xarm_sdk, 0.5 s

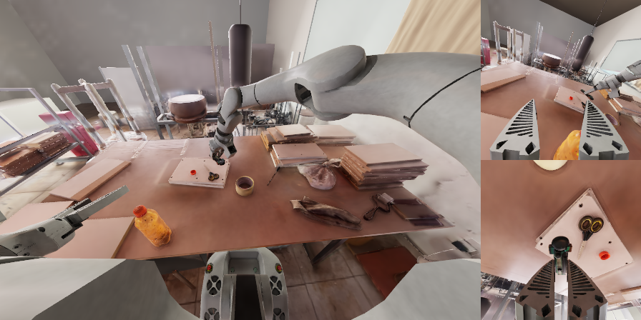R 508 167 95, 38 31 -87, -64 77 -1, 32. L 127 413 243, 94 -1 -35, 10 -94 32, 119. Base. Camera -107 25 566, 78 0 -63, 0 -100 0
right.set_servo_cartesian([508.2, 166.6, 95.3, -179.6, 29.4, -140.2])
right.set_gripper_position(223)
left.set_servo_cartesian([126.6, 413.1, 243.4, 137.9, -61.9, 44.8])
left.set_gripper_position(844)
base.move(0.0, 0.0, 0.0)

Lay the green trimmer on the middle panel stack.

right.set_servo_cartesian([507.5, 171.0, 71.1, -179.6, 29.3, -137.1])
right.set_gripper_position(0)
left.set_servo_cartesian([126.6, 413.0, 243.2, 137.9, -61.8, 44.8])
left.set_gripper_position(849)
base.move(-0.1, 0.0, 0.0)
